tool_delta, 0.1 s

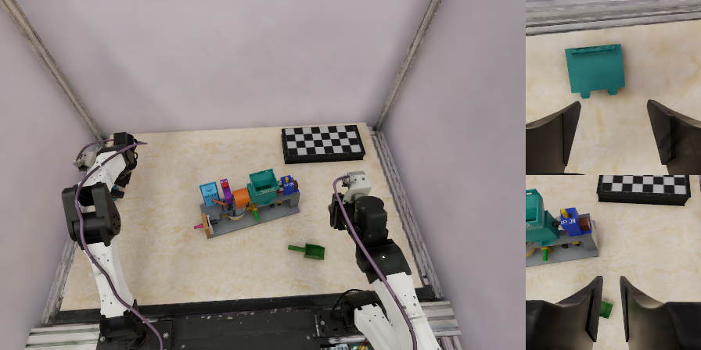R 202 755 409, -17 43 89, 98 5 17, 25. L -525 922 590, -68 73 10, 5 -10 99, 90. Camera 983, 0 83 56, 100 0 0

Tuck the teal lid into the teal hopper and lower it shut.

R507492510510509512499 L505479512516503500501
